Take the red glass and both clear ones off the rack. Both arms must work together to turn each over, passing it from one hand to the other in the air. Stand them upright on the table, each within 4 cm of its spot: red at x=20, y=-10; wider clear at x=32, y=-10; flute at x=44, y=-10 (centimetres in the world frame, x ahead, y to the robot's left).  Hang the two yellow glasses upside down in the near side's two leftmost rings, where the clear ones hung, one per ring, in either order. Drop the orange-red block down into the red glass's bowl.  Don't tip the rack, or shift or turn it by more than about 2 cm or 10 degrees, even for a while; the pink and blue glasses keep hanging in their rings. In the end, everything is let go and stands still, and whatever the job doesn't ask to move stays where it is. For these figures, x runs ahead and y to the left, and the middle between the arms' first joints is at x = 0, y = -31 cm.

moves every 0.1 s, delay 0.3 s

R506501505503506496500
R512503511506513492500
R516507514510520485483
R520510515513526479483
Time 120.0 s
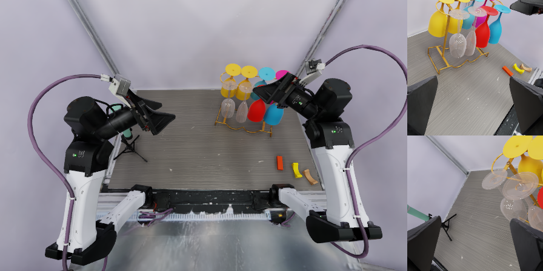C561 R545604351444507582569559542087 L464600329578503563560470426087

R521512513517531474469
R524509512520535471480
R520511509521535472477
R519510508520534473489
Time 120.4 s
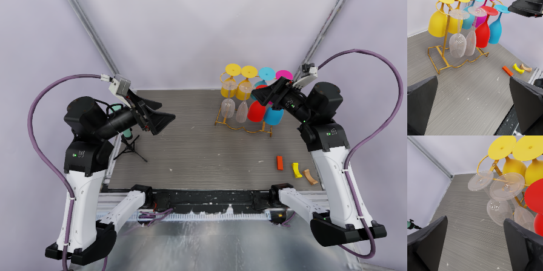C561 R545609353455510589580548536068 L464600329578503563560470426087

R515512507517529477493
R511511505514525480500
R507512503509516485500
R501514502505509488500
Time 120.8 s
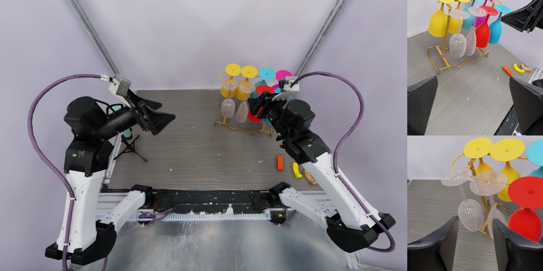C561 R541620354478506597596515521043 L464600329578503563560470426087

R502509503503506493500
R502504503502504496500
R504499503502504498500
R503497502502503499500
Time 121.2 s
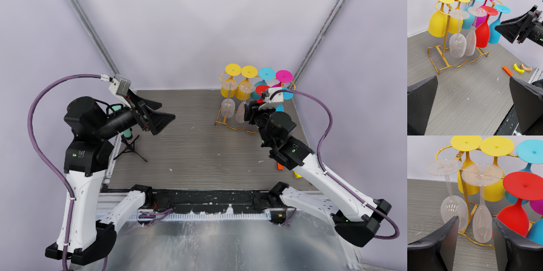C561 R541626353487503599599501513043 L464600329578503563560470426087

R502497502502502499500
R502497502502502499500
R501498502
hold
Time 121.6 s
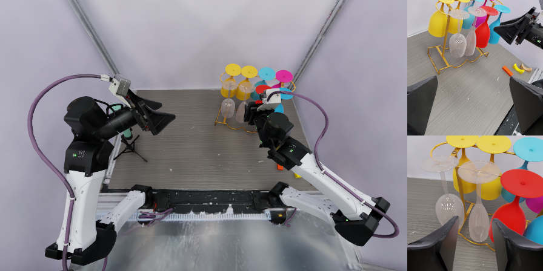C561 R541626354488503599599499512043 L464600329578503563560470426087

hold
hold
R500502500
R500502499
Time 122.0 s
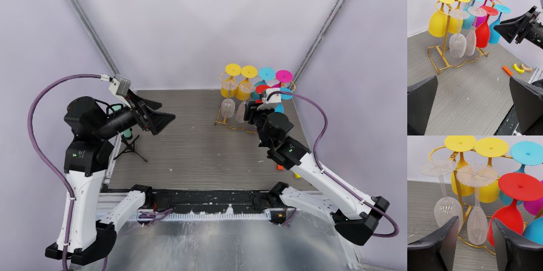C561 R541625354490501599599499510043 L464600329578503563560470426087

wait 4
R498495503504499503500
R496489507508498505500
R496492513512498505500
R495495518514497505500
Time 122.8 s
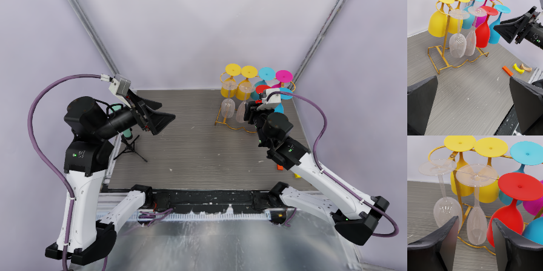C561 R541625354490501599599499510043 L464600329578503563560470426087

R497506524513498503500
R497512527511498501500
R496513528509498500500
R496511529507498500500
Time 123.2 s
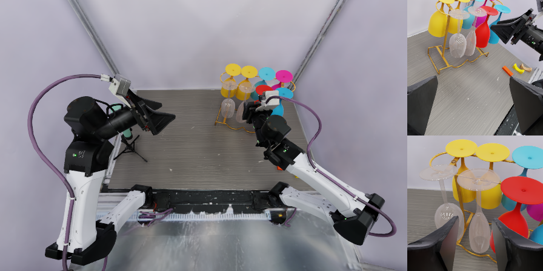C561 R541628357490494599599501510043 L464600329578503563560470426087

R496506530505498500500
R497503531503498500500
R497500528503498500500
R497494525503498501500
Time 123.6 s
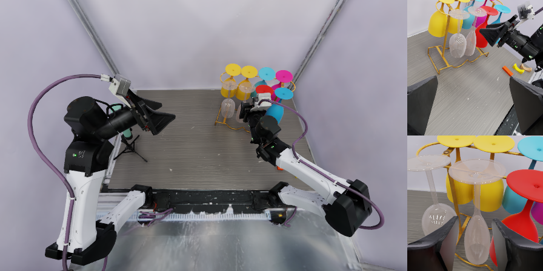C561 R540637366491492599600498509043 L464600329578503563560470426087

R497486521504498502500
R498482519505498503500
R500485515504499502500
R501489512503500502500
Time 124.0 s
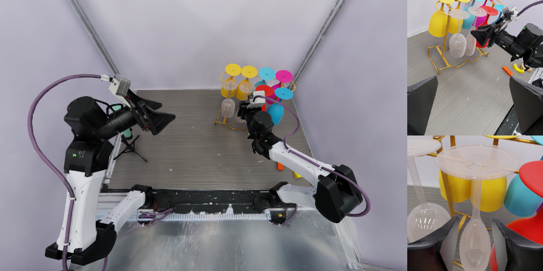C561 R540644375491496600600495509043 L464600329578503563560470426087

R501489508
R500486506503499502500
R501484505504499502500
R500484505504499502500
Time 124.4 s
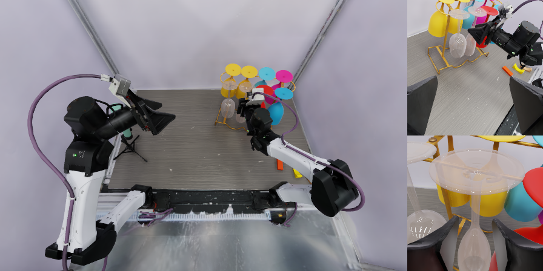C561 R540645378491497600600495508043 L464600329578503563560470426087

R500484505504499502500
R500484505504499502500
R500486504503499502500
R500491502
R499498501
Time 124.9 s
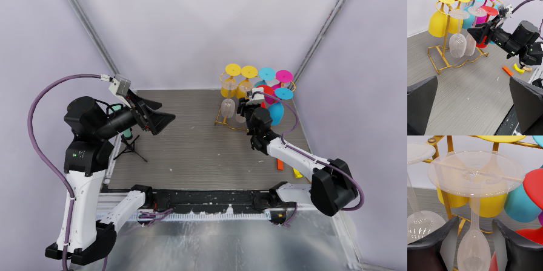C561 R540643378492495600600496508043 L464600329578503563560470426087

hold
hold
hold
hold
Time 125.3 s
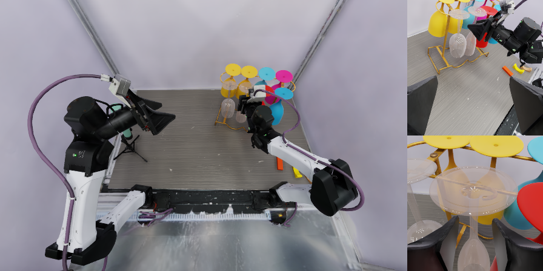C561 R540641379491493599600496509043 L464600329578503563560470426087

R500501500500501500460
R500501500500501500460
R500500500500501500472
R500500499500500500492
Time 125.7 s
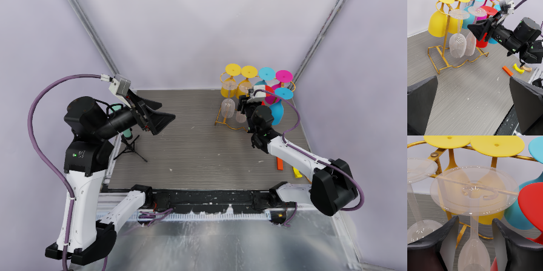C561 R540641379491493599600496509028 L464600329578503563560470426087

R500500499500500500492
R500500499500500500492
R500502499498500499492 L499496503500498497500
R500504499497500499492 L497492505500495494500
R500502499497501499492 L496492506498493490500
R501500499497501498492 L496492507496491486500
R501498497497501499492 L495493507493490482500
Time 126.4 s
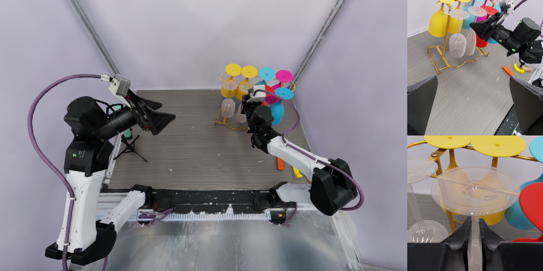C561 R540641379490493599599496509009 L464600329578503563561469427087

R502496496498502499492 L494492505493489480500
R501496490498503500492 L494492504493488478500
R502496485498504500492 L494493505492488478500
R498497475497503502492 L493494506492488478500
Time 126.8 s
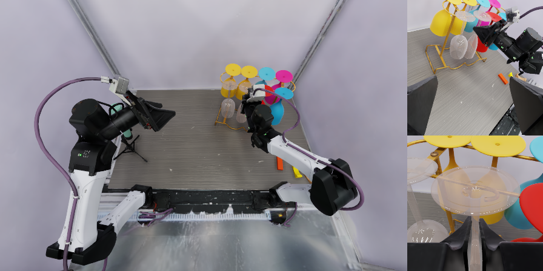C561 R540641379491495599599496509009 L463602332573501569562457435087

R495498468496501505492 L492493507492487478500
R485493464495497513492 L492494507492487478500
R479493464493495521492 L492496507492487477500
R471487473491492530492 L490495507492486477500
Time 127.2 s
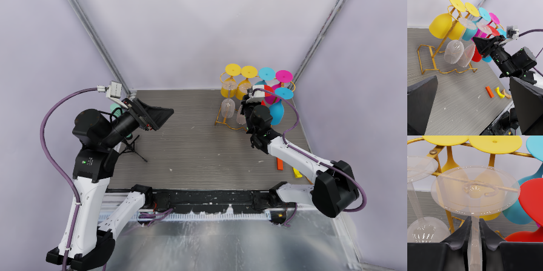C561 R539639375493496600600497507009 L461603333563495577559438448087

R462479481490489537492 L489495507493486477500
R457468491490489542492 L489494507493486477500
R453464496489488545492 L489495508493486477500
R449471502487488544492 L489496508493486477500
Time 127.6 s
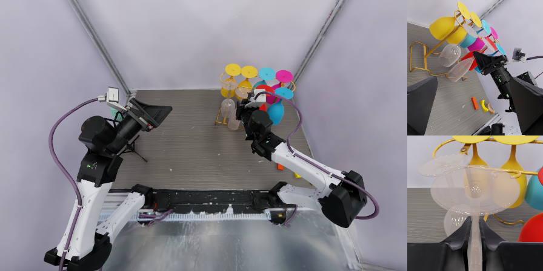C561 R531637367486499599598515514009 L460606334555494584552424461087

R447479505485487543492 L488496507493485477500
R446484505483486542492 L488497507493485477500
R446484505483486542492 L487498506493485477500
R445483505482486542492 L486499507493485477500
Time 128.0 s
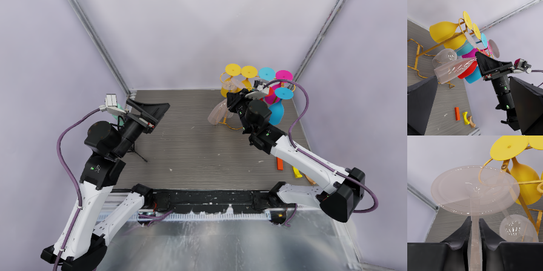C561 R516623368477498597578559520009 L459609336542495591539411477087

R445483506482486543492 L486501506492485477500
R445485506481487541492 L488500506493485478500
R446486506481487540492 L489501505493486478500
R451486504483488535492 L491503504493488481500
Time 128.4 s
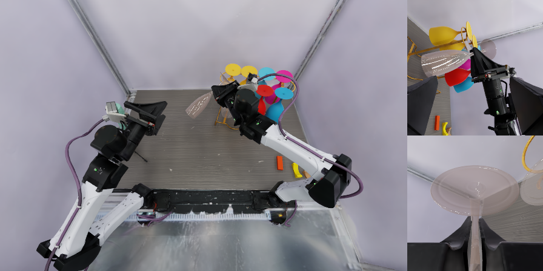C561 R500618372466501594547587516009 L457611337530497595523403490087

R456486503485489530492 L492503504494490484500
R469487501490493521492 L496501502496494489500
R479487501494495514492 L500500500498498492500
R489490498497497508492 L501501500499499496500
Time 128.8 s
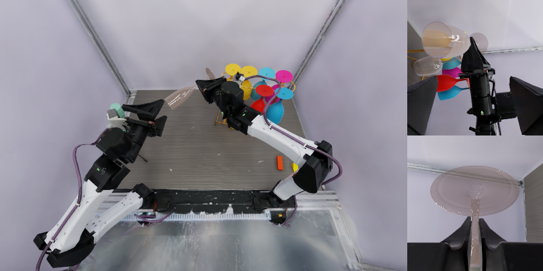C561 R485616376457503590514599503009 L456611337521499598506400498087

R495492497499498505492 L501502500
R497494496499498503492
R497495496
R497495496
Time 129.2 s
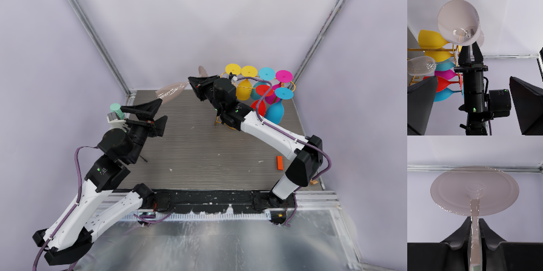C561 R480614377455502589504600499009 L456611337520499598501400499087

R497496496
R497496496
R498498497
R499498498
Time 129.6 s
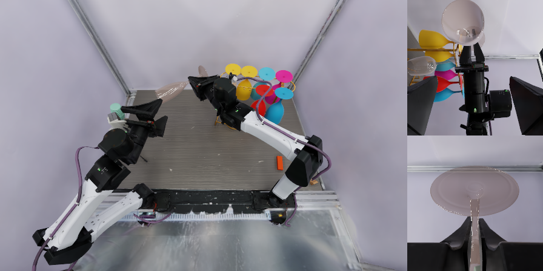C561 R480613377454502589503600499009 L456611337519500598501400500087

L500498500
L500498500
L500498500
L500498500
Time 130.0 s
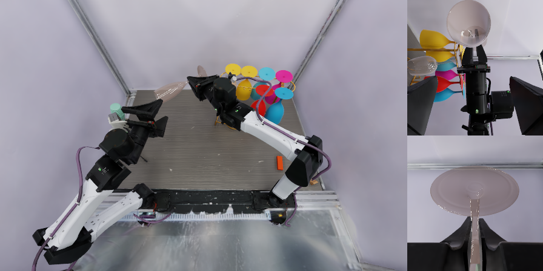C561 R479613376453502588502600498009 L457612337519500598501400500087

L500498500
L500498500
hold
hold
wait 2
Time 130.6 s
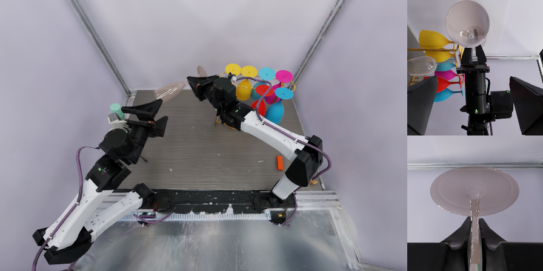C561 R479613376453502588502600498009 L457611337519500598500400500087

L505495501502504498500
L510490502504508497500
L509490511505510497500
L508494520505510498500
L507499529503508499500
L510501532502507500500
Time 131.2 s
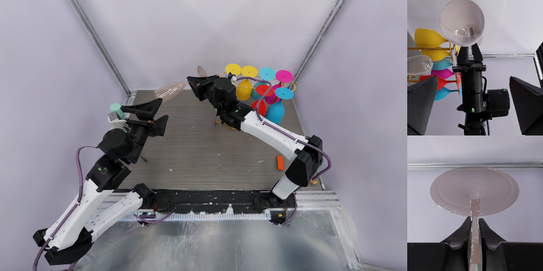C561 R479613376453502588502600498009 L457609338521496598498400497087

L513500532502506500500
L512497532502504499500
L510495528502502499500
L507492525502501499500
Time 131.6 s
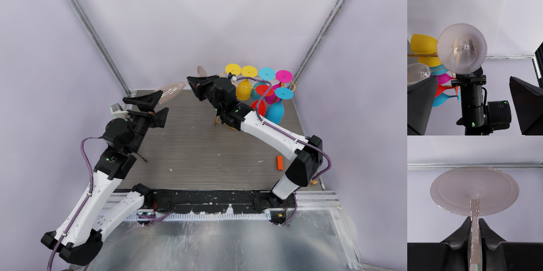C561 R479613376453502588502600498009 L457611349523497597498400497087

L503491517501500499500
L499486509502500499500
L498484503503500499500
L498484500503501499500
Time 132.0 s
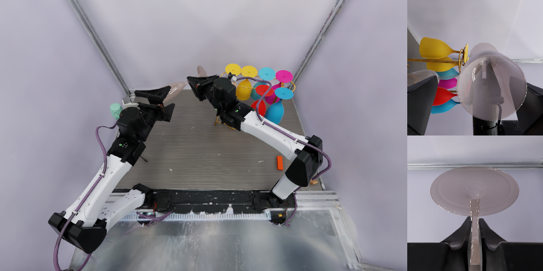C561 R479613376453503588502600498009 L460618360523503597501400503087

L499484499503501499500
L499484499503501499500
L500484499503501499500
L500485499503501499500
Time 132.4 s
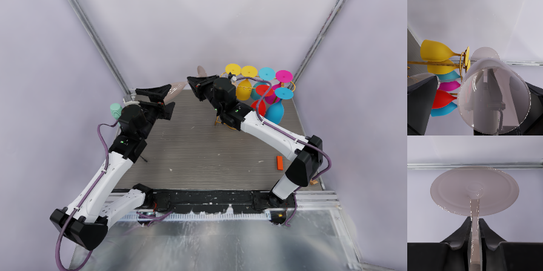C561 R479613376453503588502600498009 L460618361523503597501400503087

L500488499
L500494499
hold
hold
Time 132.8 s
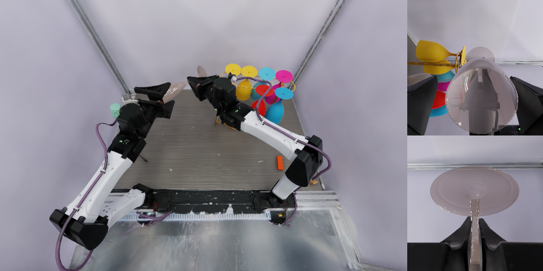C561 R479613376453503588502600498009 L460615360523501597500400501087

hold
L500500500500500500460
L500500500500500500460
L500500500500500500460
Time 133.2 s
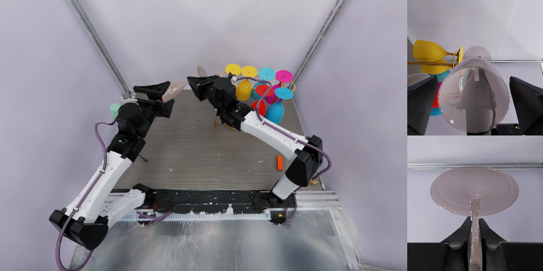C561 R479613376453503588502600498009 L460614360524500597499400500087

L500500500500500500460
L500500500500500500460
L499500500500500500460
R500499500500500501532
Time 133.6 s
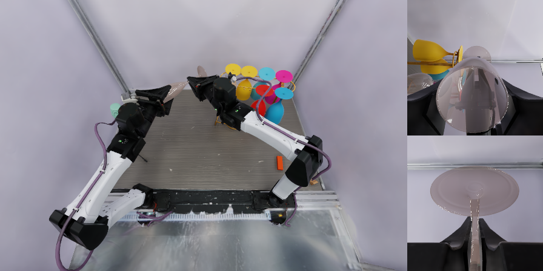C561 R479613376453503588502600498009 L460614360524500597499400500052

R500499500500500501532
R500499500500500500527
hold
R500503500
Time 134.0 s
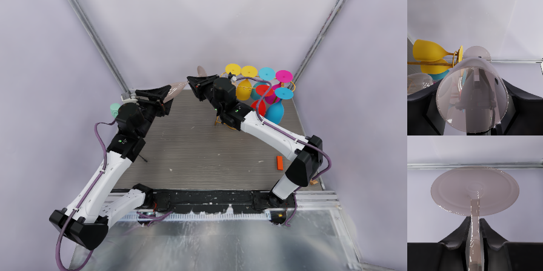C561 R479612376453502588501600498038 L460614360524500597499400501052

R500504500
R500504500
R504503496500501498500
R508502492501503499500
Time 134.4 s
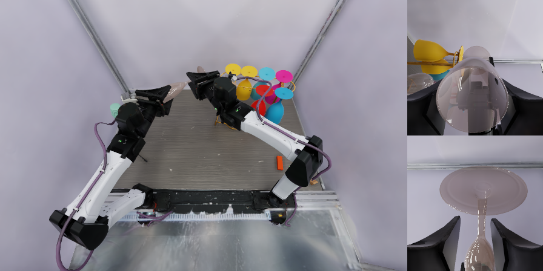C561 R479612376453501588500600499039 L460614360524501597500400501052

R515503481502503496500 L503502499500501501490
R521506471504503493500 L505504498499503502490
R527508466509503485500 L506511498498506508490
R531508466514503478500 L508517499497509513490
R533513476519503469500 L504528503497512523490
R534519484522503462500 L501536506496515530490
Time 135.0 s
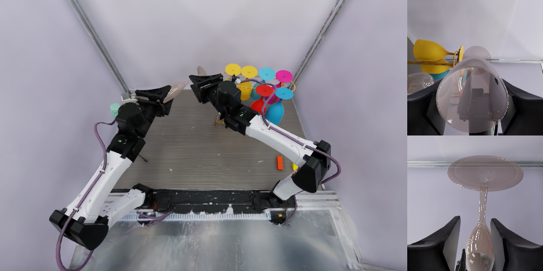C561 R484611368453500588504600502039 L461614360525501597500400501052

R534527494523504457500 L496543510496517537490
R535534500523504454500 L494546512495519542490
R538538506521505452500 L492548513494520544490
R539538507520504452500 L490548514493521545490
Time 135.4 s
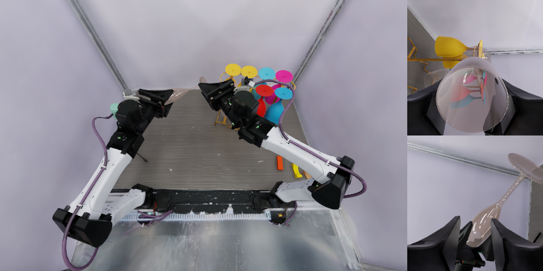C561 R495610358453495588530593521039 L459624363533512594523403505052

R538538507518503451500 L486548514492519545490
R539539507517503450500 L482549514491518545490
R538539507516503450500 L481549513490518545490
R538542507514503450500 L481548512490519546490
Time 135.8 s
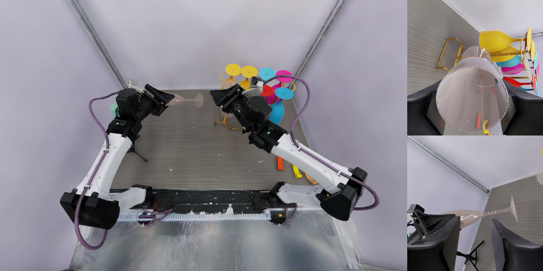C561 R508616359456495590564568536039 L454636370538534586560420505052

R537542506511503453500 L481547512489518546490
R535540506509503456500 L479546512489517546490
R529535505506503465500 L481544512489516544490
R523530504503503473500 L485543511490516542490
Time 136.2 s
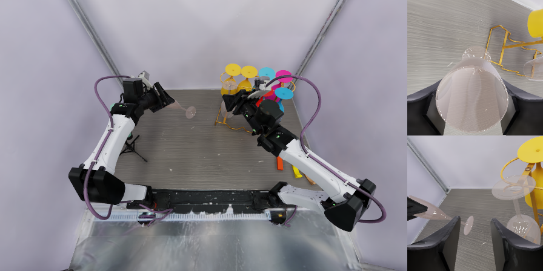C561 R521621361459495591586529541039 L449648377533555576587451498052

R514527504500502483500 L491538512493513535490
R508524504497501490500 L495532515497511528490
R503523504496501493500 L498526511499507519490
R501522504495501495500 L500521508500505512490
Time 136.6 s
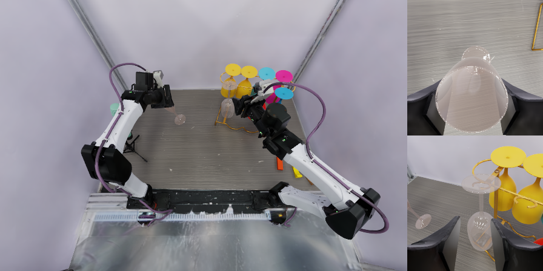C561 R529624361461497592592505539039 L446659383522570568597481488052

R501522504495500495500 L501517501500503506490
R501522504495500495500 L501517495498502504490
R500521504495500496500 L501518492496501503490
R500517503496500497500 L501515492496501503490
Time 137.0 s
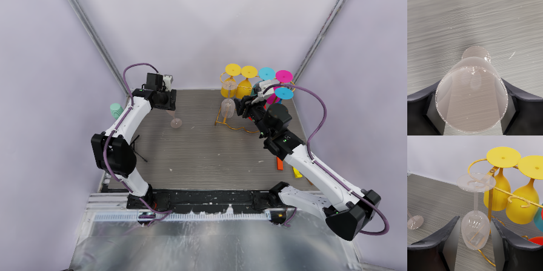C561 R530624361462497592592502539039 L446666386516575565598497479052

R499511503497500498500 L501511494497501503490
R499507503 L501511494497501503490
R499503502 L501511494497501503490
L501511494497501503490
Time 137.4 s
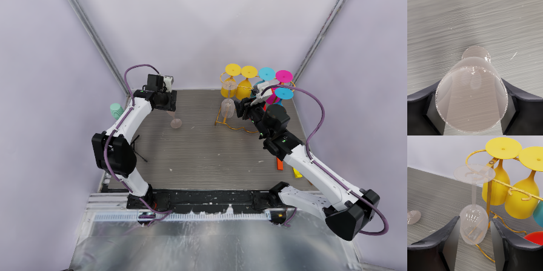C561 R530628361462501592592500538039 L446668386516575564598497479052

R500498500 L500510494498500503490
R500497500 L499508495
R500497500 L498504498
R500497500 L498499500
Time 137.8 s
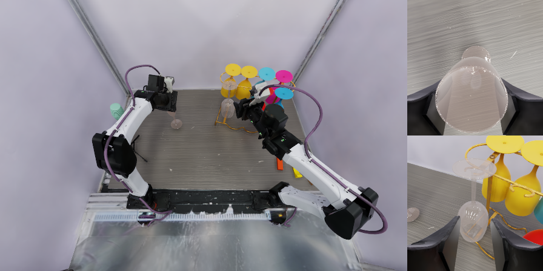C561 R530630362462503592592500538039 L446670385516576563598498478052

R500497500 L499497501
R500497500 L500497501
R500497500 L500497501
R500497500 L500497501
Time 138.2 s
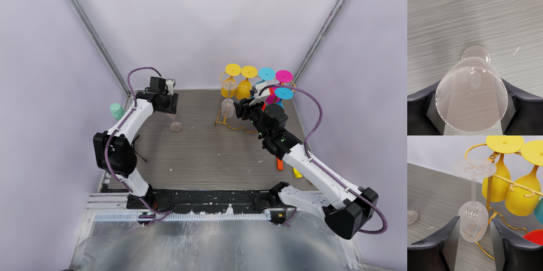C561 R530630362462503592592500538039 L446671384514578562598500479052

R500497500 L500497501
R500497500 L500498500
R500497500 L500498500
R500497500
R500497500
R500497500
R497491503505499503500 L501498503502500499490
R494484507510499506500 L502498507504500498490
R491490513512498507500 L501504507504500498490
R488502519511498507500 L500509505503500499490
R487520524507499505500 L500511502
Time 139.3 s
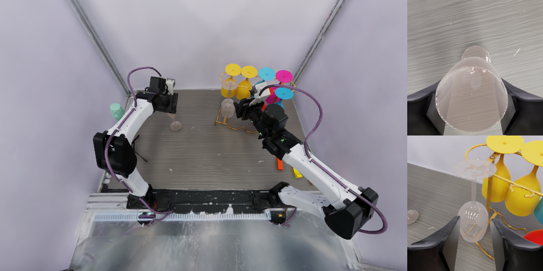C561 R530629362462502592592500538039 L446671385514577563598500479052

R487528527504499503500 L500510500501500499490
R487524528502499502500 L500506499500500499490
R489519529501499501500 L499506497499500500490
R490511526 L500507495497500500490
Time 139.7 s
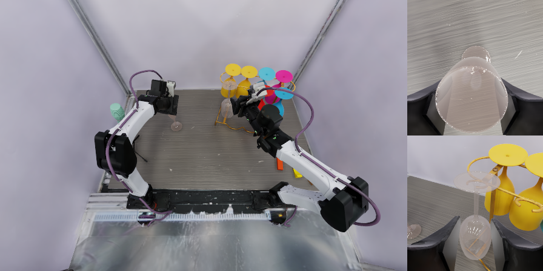C561 R526631368461494592592501539039 L446675385514576563598500479052

R490504524502500502500 L499508494497500500490
R491495519503500502500 L499508494497500500490
R493492516503500502500 L499508494497500500490
R496495512502501502500 L499508495496500500490
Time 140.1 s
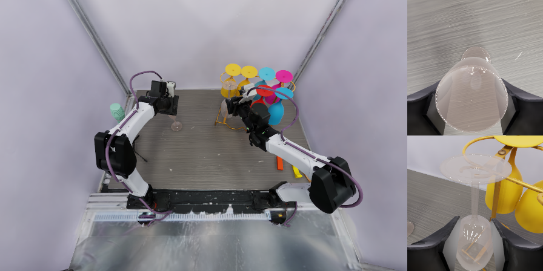C561 R523643378461498592592501539039 L446675385514575564598500479052

R498499509501501501500 L499508495496500500490
R499500506 L499508495496500500490
R500497503 L500508495496501500490
R501494502 L500507495496501500490
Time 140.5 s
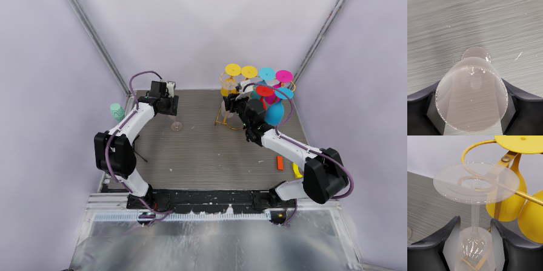C561 R521643382461498592592501539039 L446675385514575565598500479052

R501494502 L500507495496501500490
R501494502 L500507495496501500490
R501494502 L500507495496501500490
R501495502 L500507495497500500490
R500496501 L500507495497500500490
R500498501 L500507495497500500490
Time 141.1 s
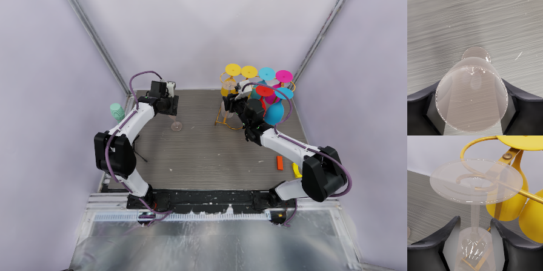C561 R521644383461499592592501539039 L446675385514575565598500479052

L500507495497500500490
L500507495497500500490
L500506496497500500490
L500506496497500500490
